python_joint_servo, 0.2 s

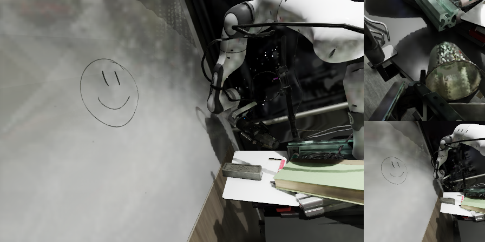R joints -41 45 1 -102 1 94 2, 312 -245 27, -59 55 -60, 68 73 1, 68. Camera 204 602 419, 49 -86 -18, -83 -39 -39
arm.servo_j([-0.721, 0.787, 0.024, -1.785, 0.017, 1.648, 0.042])
arm.gripper.move(0.068)

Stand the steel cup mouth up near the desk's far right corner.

arm.servo_j([-0.701, 0.292, 0.024, -2.327, -0.011, 2.279, 0.034])
arm.gripper.move(0.028)
